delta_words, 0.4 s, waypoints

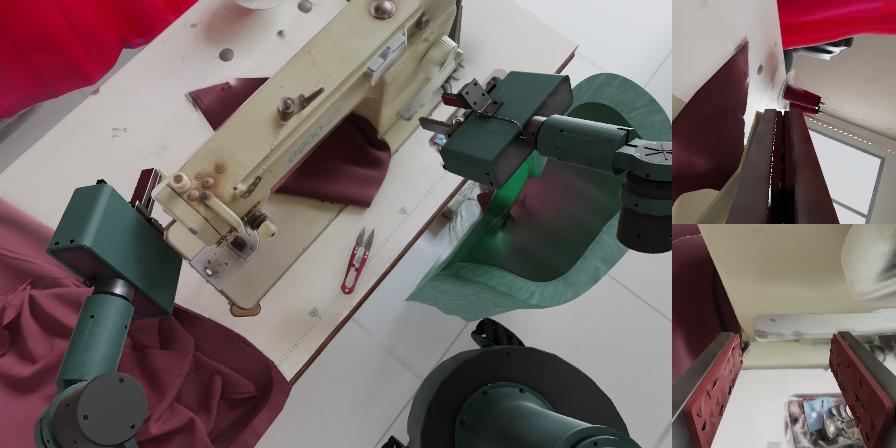R 141 586 323, -58 62 52, 66 0 75, 39. L -223 538 205, 2 34 94, -25 -91 34, 0. Camera 687, 0 96 27, 100 0 0

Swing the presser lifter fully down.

R right 0 open 1 L left 2 down 23 away 5 tipaway 0
